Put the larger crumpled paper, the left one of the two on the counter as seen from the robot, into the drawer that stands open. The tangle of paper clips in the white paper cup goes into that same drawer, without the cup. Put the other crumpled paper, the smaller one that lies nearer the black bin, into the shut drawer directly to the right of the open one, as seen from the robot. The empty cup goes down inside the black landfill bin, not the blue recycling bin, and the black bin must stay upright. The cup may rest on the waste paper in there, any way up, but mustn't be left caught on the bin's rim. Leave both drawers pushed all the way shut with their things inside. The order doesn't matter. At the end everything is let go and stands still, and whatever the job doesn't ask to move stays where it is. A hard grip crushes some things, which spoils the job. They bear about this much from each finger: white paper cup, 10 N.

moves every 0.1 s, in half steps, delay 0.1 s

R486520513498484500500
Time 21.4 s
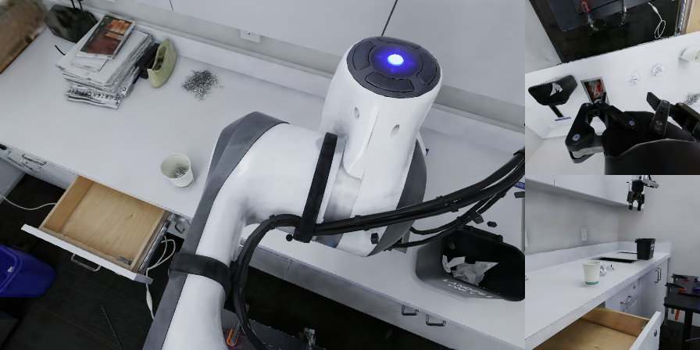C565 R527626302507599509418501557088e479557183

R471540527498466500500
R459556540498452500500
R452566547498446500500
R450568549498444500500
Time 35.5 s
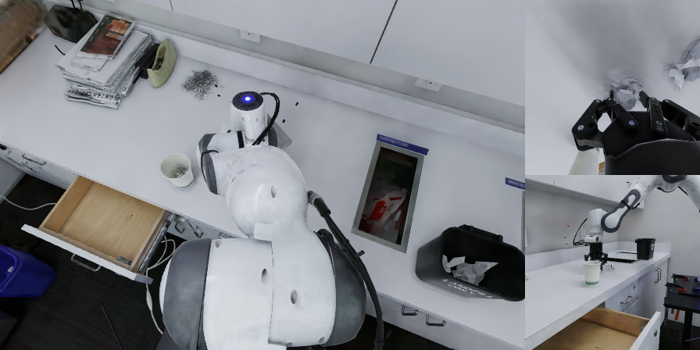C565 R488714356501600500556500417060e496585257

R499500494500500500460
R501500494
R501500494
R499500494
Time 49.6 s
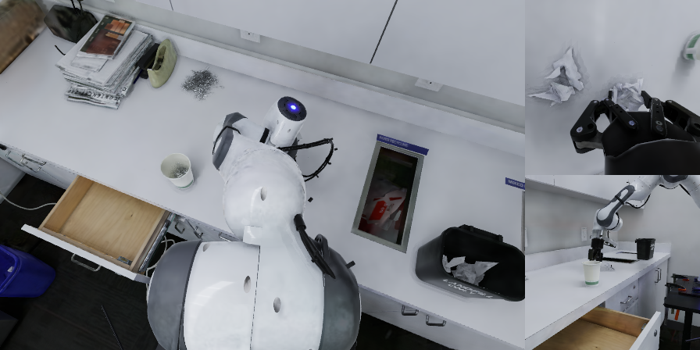C565 R489710359473596508408472527067e493583255

R502500496
R502500496
R502502496
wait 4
R495470487
R490440479500498500490
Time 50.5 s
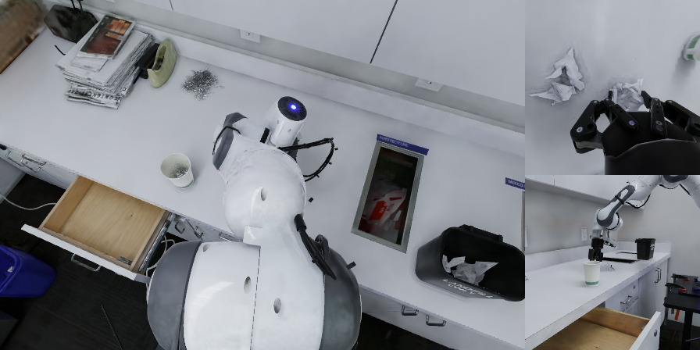C565 R489710359474596508408472527067e493582254

R474430461500488498490
R460432447503478494490
R443454433503466492490
R432476424503458492490
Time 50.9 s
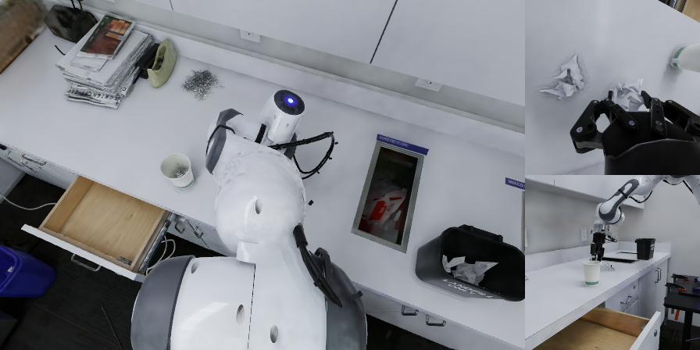C565 R485700354475597506405474518067e492576248

R445490437503466492490
R445496439505464493490
R445494439507462491490
R455494455507468493490
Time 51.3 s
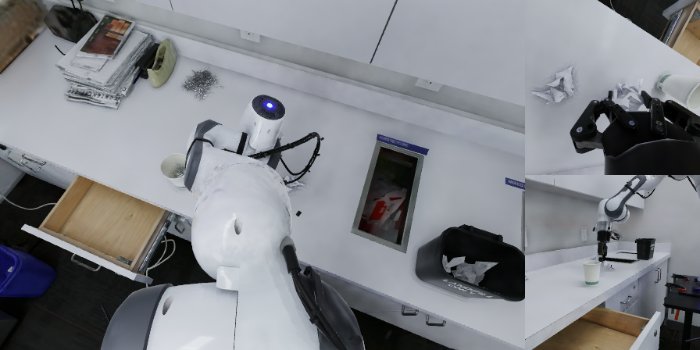C565 R477699344476597501403476501067e489572243

R449492452509466491490
R445492451509462491490
R454492460509468493490
R448492458511466493490
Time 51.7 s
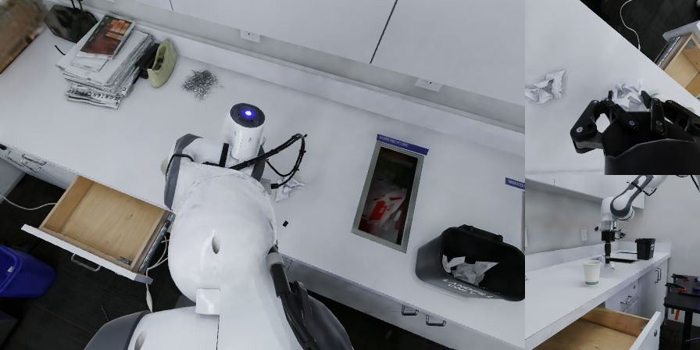C565 R469699336480598498404480483067e487568238

R445492453511462491490
R454492462511468493490
R444492463511466493490
R436492464511464493490
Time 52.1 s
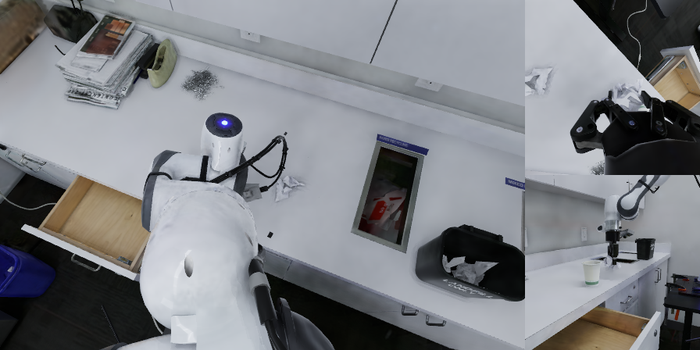C565 R461698328483599496408483465067e484566234

R443494473511470495490
R432496476511470495490
R424496479511468495490
R427498486511472495490
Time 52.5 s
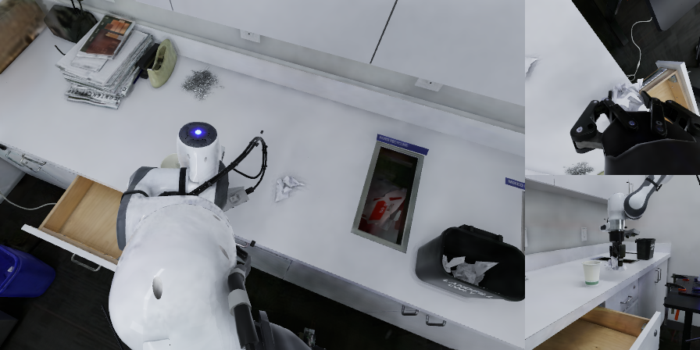C565 R452698321487599495415486450067e482564230

R419498491511472495490
R412500494511472495490
R410502496510474497490
R403504501508476497490
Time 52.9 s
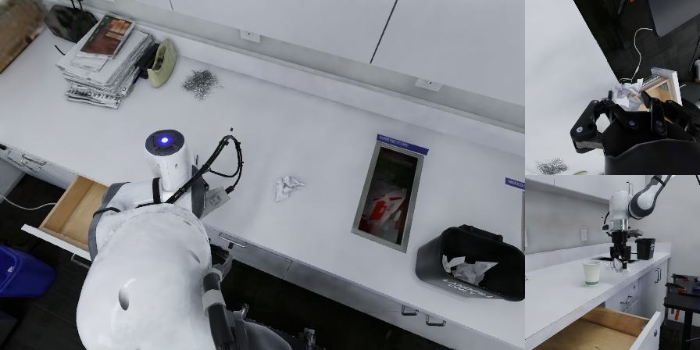C565 R441698317491600495424490436067e479564229

R399508506508476499490
R392510512508478499490
R411512520506486501490
R407514523506488501490
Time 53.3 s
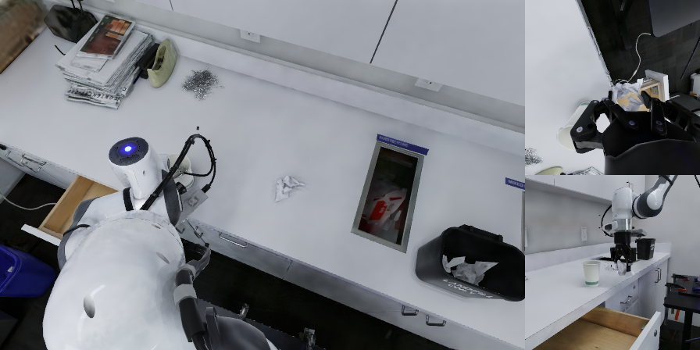C565 R429698313495600496434494425067e475564229

R402516525506486501490
R391516524506484501490
R403514521504488500490
R399516521504488500490
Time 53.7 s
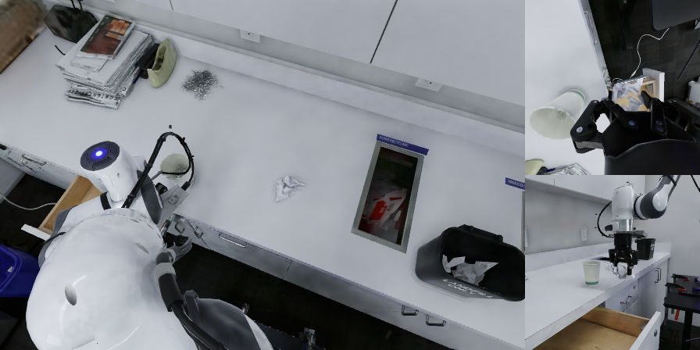C565 R416699313497600498443496418067e472566233

R397516520502486500490
R387516517502484498490
R406514515500488500490
R404522515500488498490
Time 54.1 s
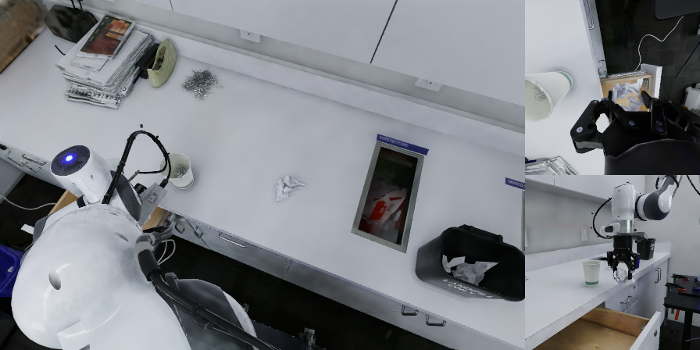C565 R404700312499600499452499412067e468569236

R402530515500486498490
R402534515500488498490
R410556514500490500490
R422576515500492500490
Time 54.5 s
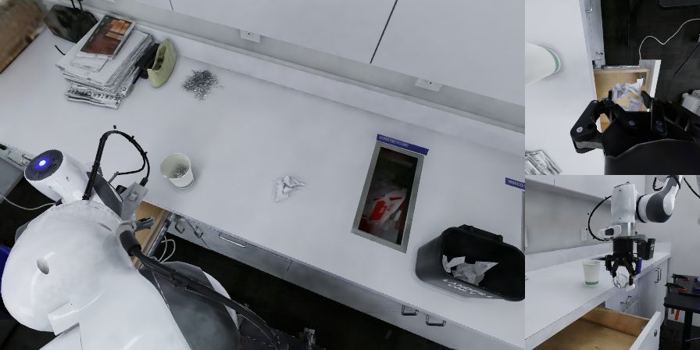C565 R395703312500600500460500408067e464573240

R438578517
R451590523
R461598526
R469608529504504502490
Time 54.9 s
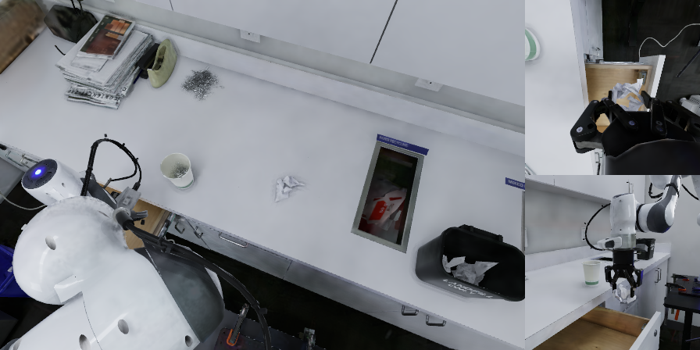C565 R390713311502600498464499407067e460579246

R471588525504506502490
R471590525504506504490
R469592525506506505490
R471598525506506505490
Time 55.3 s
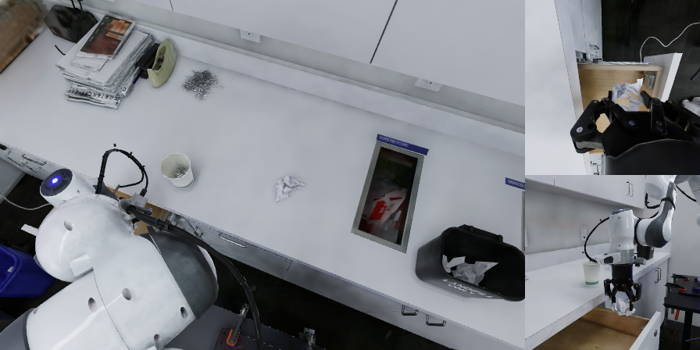C565 R390725311502600498465498407067e457586252

R473586523506506503490
R473580521504506502490
R473570523506506503490
R473564523506506503490
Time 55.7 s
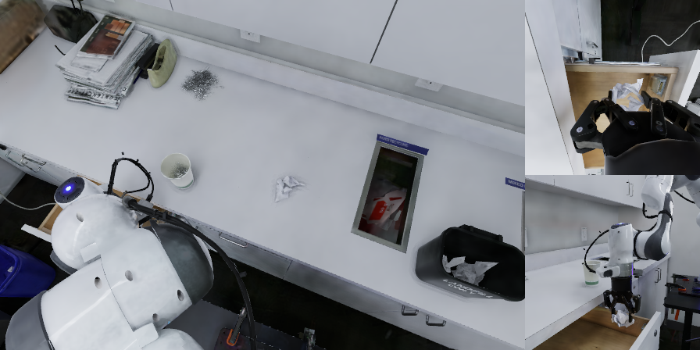C565 R389736312502600497464498407067e454592256

R473558523506506503490
R475552521506506503490
R475544521506506503490
R478540520506506503490
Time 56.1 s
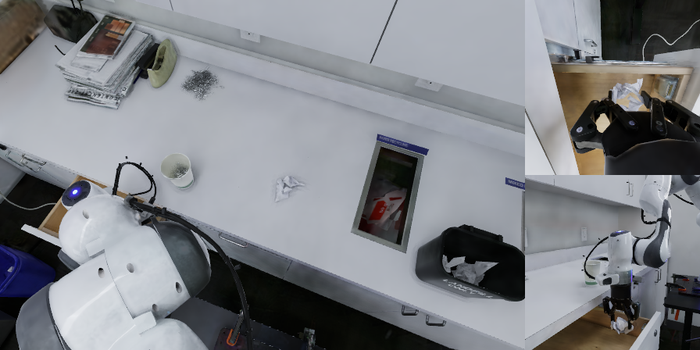C565 R389742312502600497464498407067e452597258

R478538520506504503490
R478538518506504503490
R478538518506506503490
R478534518506506503490
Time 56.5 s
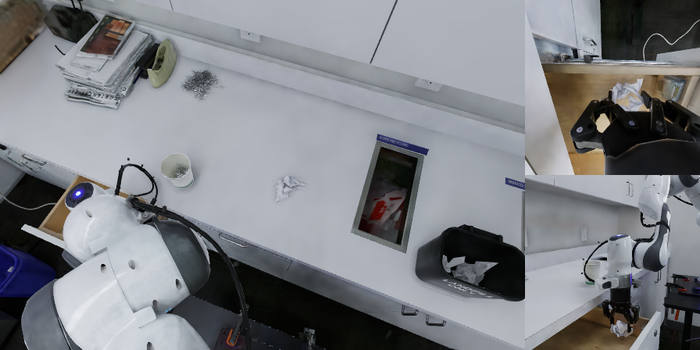C565 R389746312502600497464498407067e452599259

R478528518506506503490
R480522518506504503490
R480518518506504503490
R480518518506504503490
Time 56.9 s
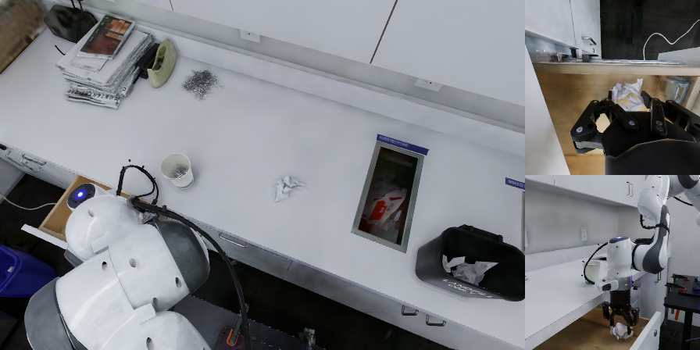C565 R389747313502600497464498407067e451601260

R483516512506504503490
R489514507
R494508503
hold
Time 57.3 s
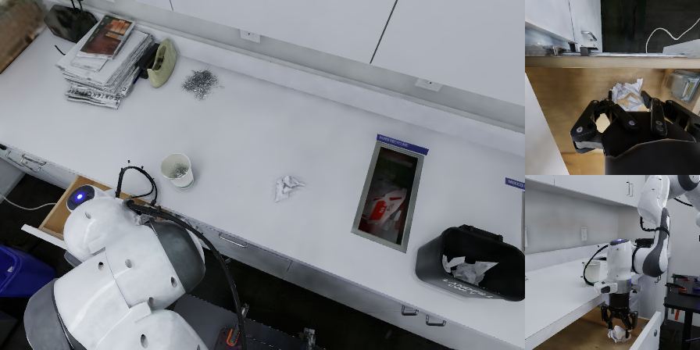C565 R386749314500600500463500407067e449603260

hold
hold
hold
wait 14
R502496498498500500521
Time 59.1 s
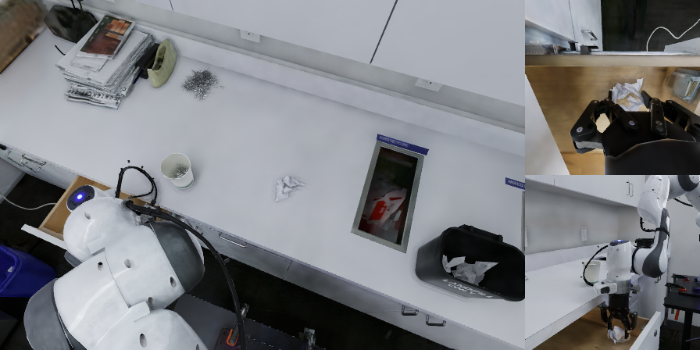C565 R386749315500600500462500407067e449603260

R502490498498500500521
R502444498498500500521
R502396498500500500514
R500352498499496494506
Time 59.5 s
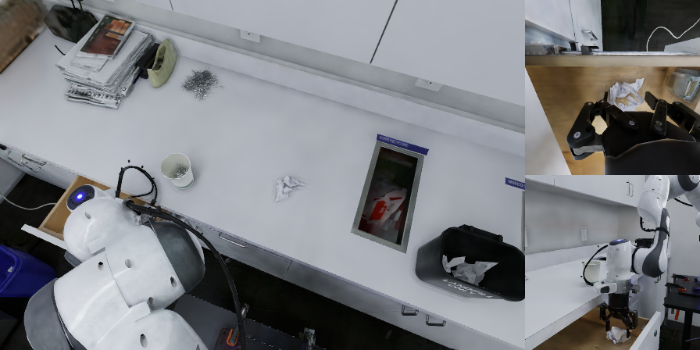C565 R385747315499600501462501407088e450600258

R505324493500492486500
R507318489499486478500
R508324487499482474500
R515354492500476468500
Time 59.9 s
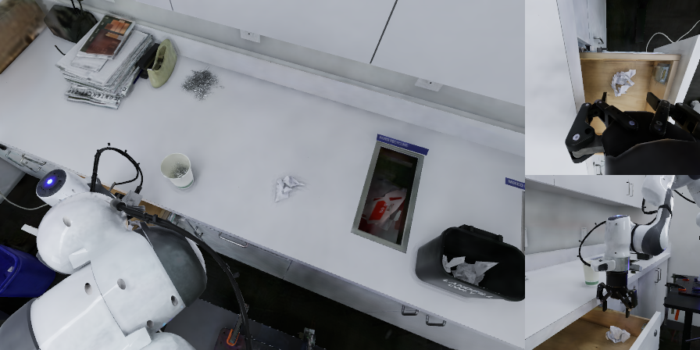C565 R385726317506600502465504406088e453590253

R518380500502472464500
R525416511503470460500
R530442522501468458500
R535460530501468456500
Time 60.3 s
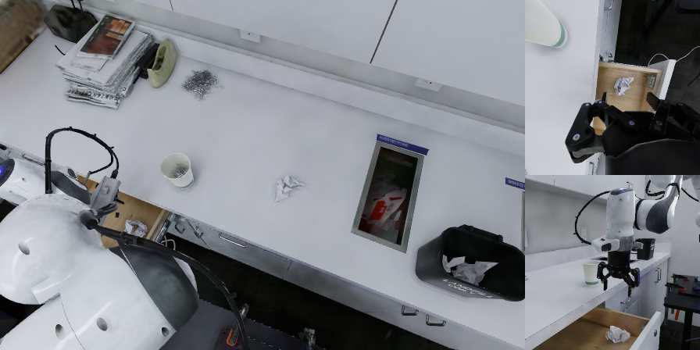C565 R389709316523597506477511403088e452583246

R534468536501466456500
R532472538501466454500
R528476539501466454500
R526476539501466454500
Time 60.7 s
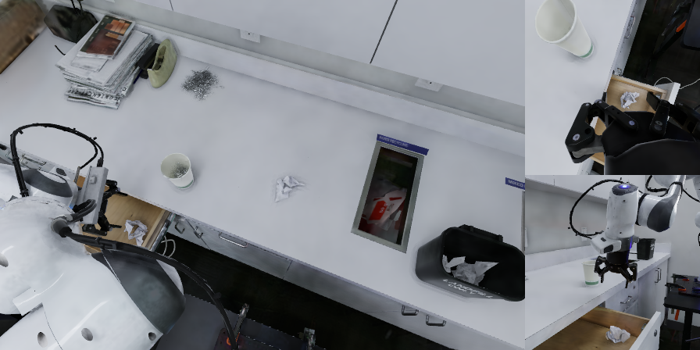C565 R396704320543589514496517402088e448584245

R526476539499466454500
R528474537499468454500
R528472537499468454500
R528474537499468454500
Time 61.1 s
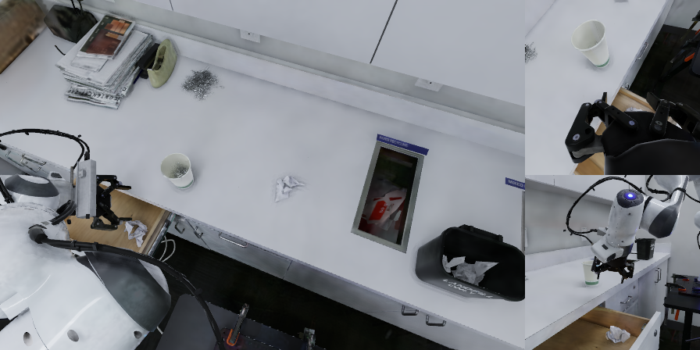C565 R402701326559577524516518403088e444587245

R530478538500468452500
R532486538500468452500
R534494538500468452500
R534504536499472454500
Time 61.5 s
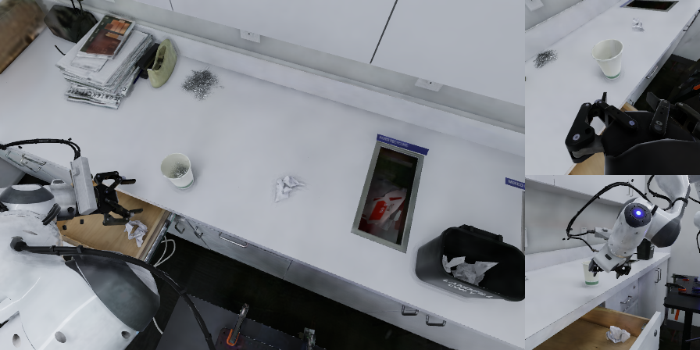C565 R409698331570561537535515408088e440590244

R533510532501474458500
R529512526500478464500
R518504514497486473500
R515500510497490477500
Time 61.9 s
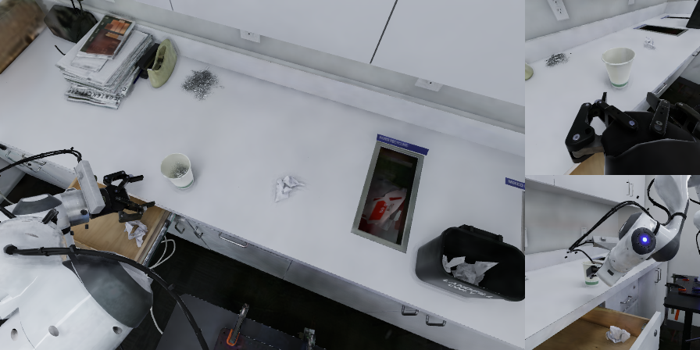C565 R414701337575547547549509413088e437595245

R511494509498490480500
R511494509498490482500
R511498507498492482500
R511500505498492482500
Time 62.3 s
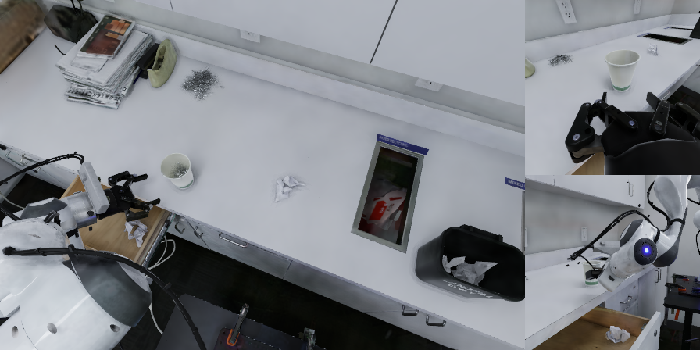C565 R416702339575541551554506416088e436596245

R511500505498492482500
R509500505498492482500
R506496503498494486500
R500492498497496488500
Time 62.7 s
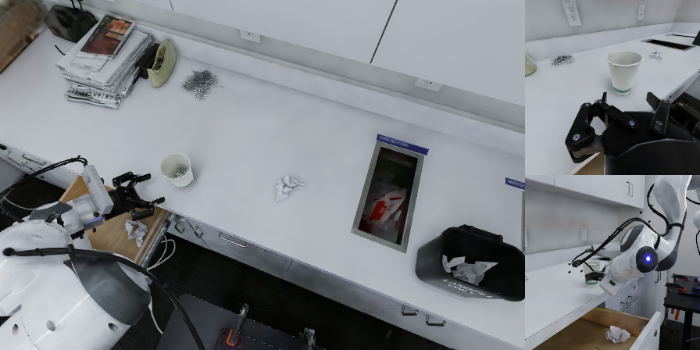C565 R419704340575536555558503418088e435598246

R498490498497498492500
R496488496497500492500
R496490496497500494500
R496490496497500494500
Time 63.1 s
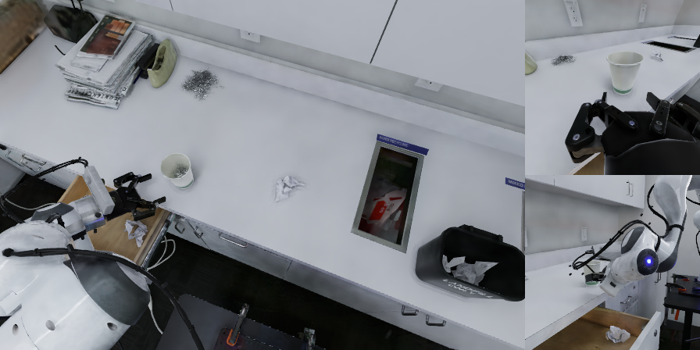C565 R419704341575535555558502419088e434598245

R496492496497500494500
R496494498
R498496500
hold
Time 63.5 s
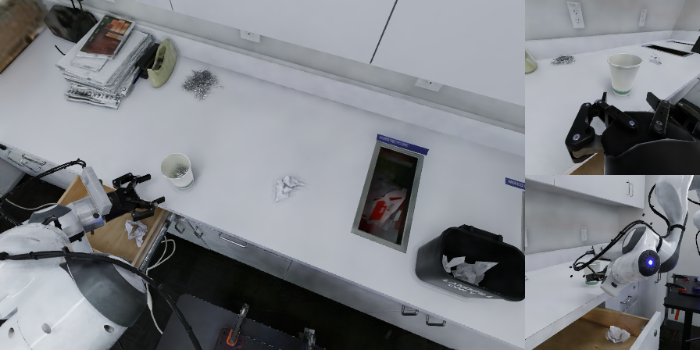C565 R419702340576533556559499419088e434598245

hold
hold
R500506498
R500506498
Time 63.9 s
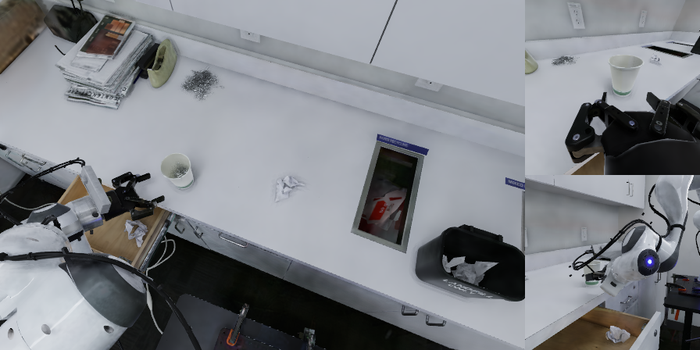C565 R419702340576533555559499419088e434598245

R500504498
hold
hold
hold
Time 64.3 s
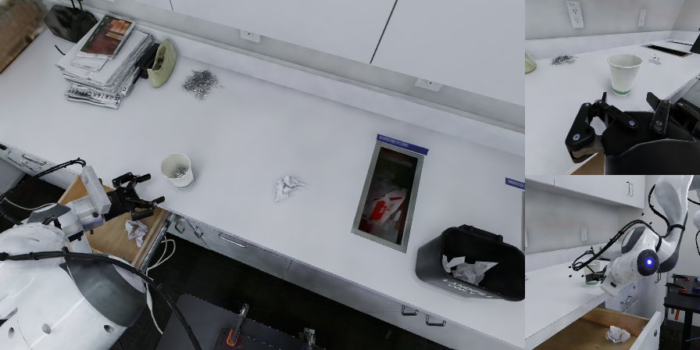C565 R419702340577534555558499419088e434599245

hold
R522510517
R547520532
R552522536
R559530545
R555530549502496504500
R540526539502494504500
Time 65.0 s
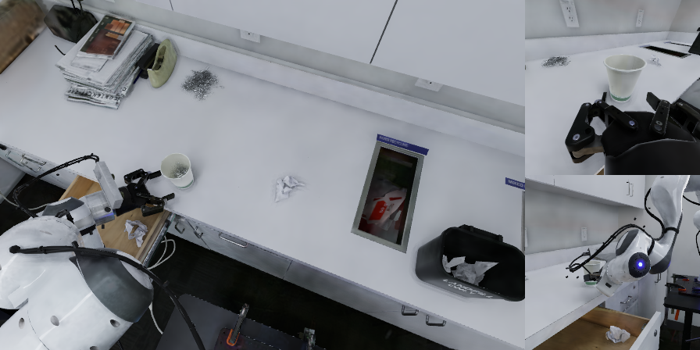C565 R427705344579533552556498417088e435600247

R534524534502494504500
R527522529502492504500
R521518527502492504500
R521518527502492504500
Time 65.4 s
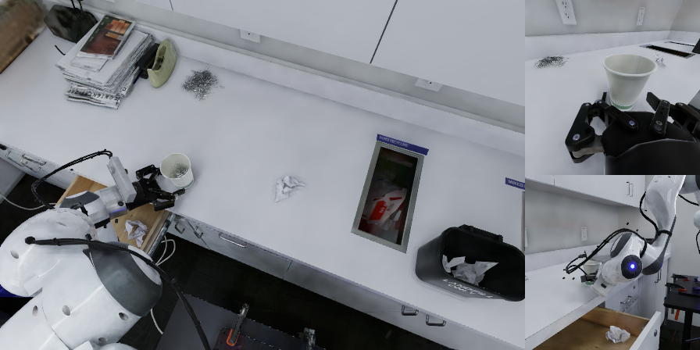C565 R433707349579533552556498417088e437601250

R520516522502494504500
R518516522502494504500
R512514519502494504500
R510514519501492506500
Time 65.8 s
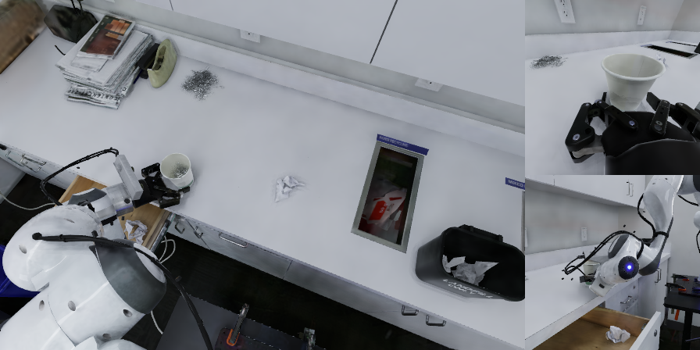C565 R436709351579533552556497417088e438602251

R510514519503492506500
R510512519504492504490
R510512515504494504490
R507512513502494504492
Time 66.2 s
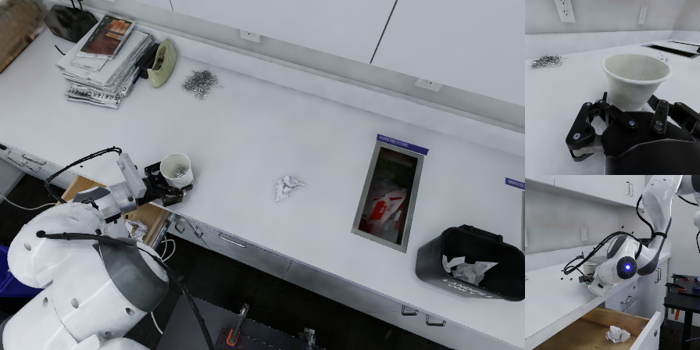C565 R437709352579533552556498417081e438602252

R503512510501494506500
R501510510503494506500
R499508510503494506500
R499508510504494504500
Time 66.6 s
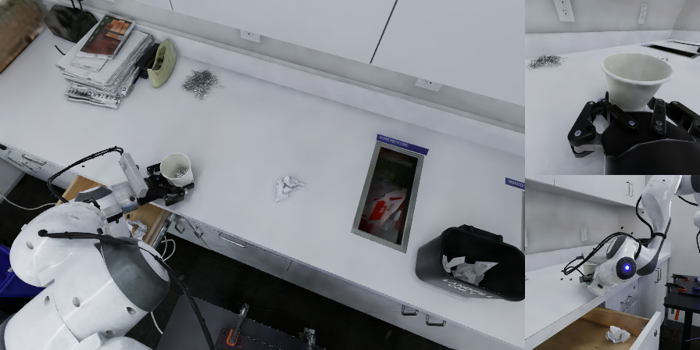C565 R438710353579533552556497417078e438602252

R499508510504494504500
R501508506504496504500
R504506502
R502504498
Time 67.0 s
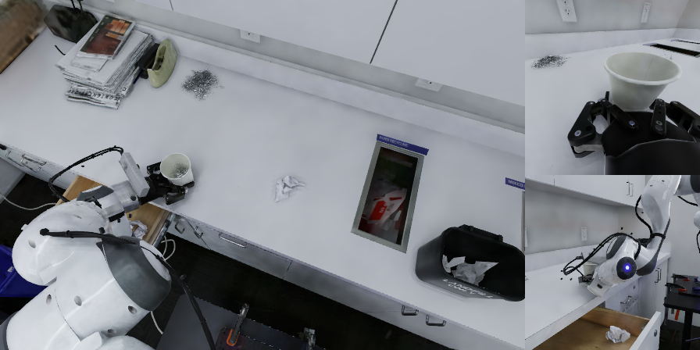C565 R438710354577533554558499418078e439602252

R500500496
R501498494
R500498496
R498496496
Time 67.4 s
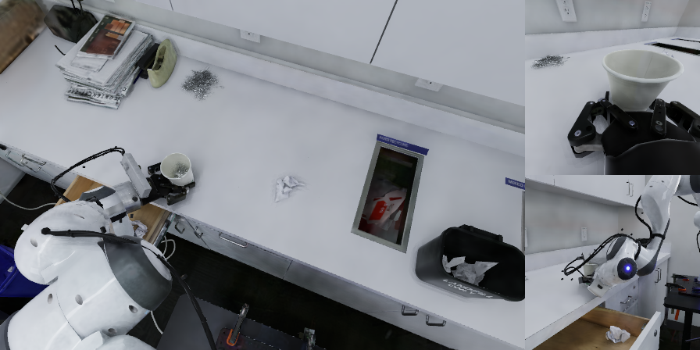C565 R438711354577533555558500419078e439602253

R498496498
R498496498
R500496498
R500496498
R500496498
R502496498
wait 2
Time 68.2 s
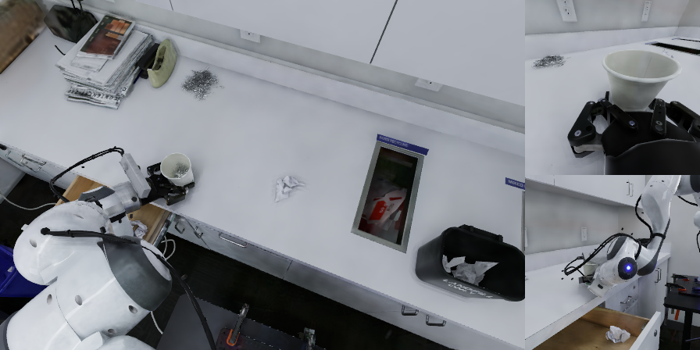C565 R438711354577534555558500419078e439602252

hold
hold
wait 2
R500500500498500500492
R500500500500500500492
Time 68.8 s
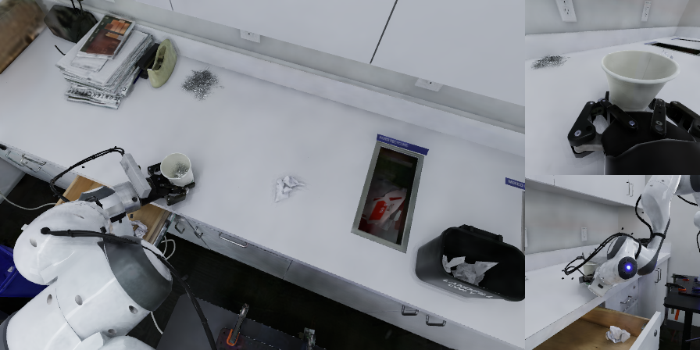C565 R438711354577534555558500419076e439602252

R500500500500500500494
hold
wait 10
R500500500500500500506
R500500500500500500506
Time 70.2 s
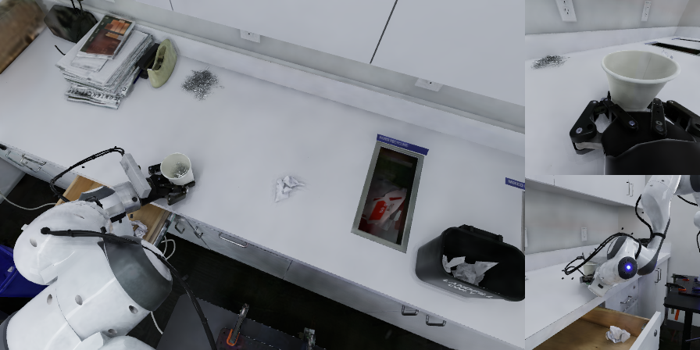C565 R438711354577534555558500419070e439602252

hold
hold
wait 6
R500500500500500500493
R500500500500500500493
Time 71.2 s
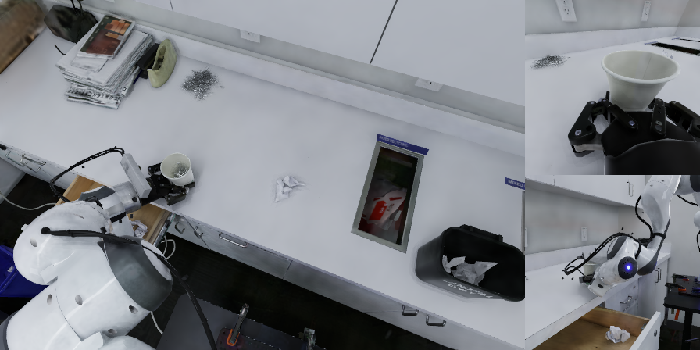C565 R438711354577534555558500419075e439602252

hold
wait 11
R500488500
R500476500
R493454495499506508500
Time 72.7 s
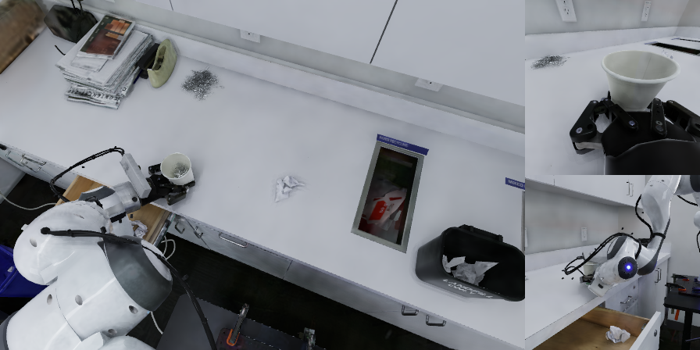C565 R438711354577534555558500419069e440601252

R487436490496510516500
R471422474495520528500
R458416461492526537500
R442416447489530543500
